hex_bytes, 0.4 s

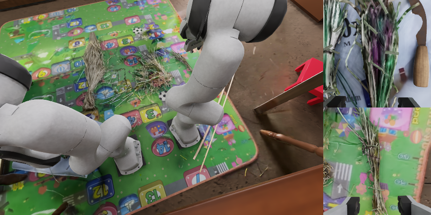R 235 671 705, -1 100 0, 86 1 51, 46. L -569 767 83, 1 100 -1, 39 0 92, 56. Camera 860, 0 93 37, 100 0 0

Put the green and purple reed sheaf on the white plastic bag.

80080080080080080067F7FE7FD5BE7F97F67F6430
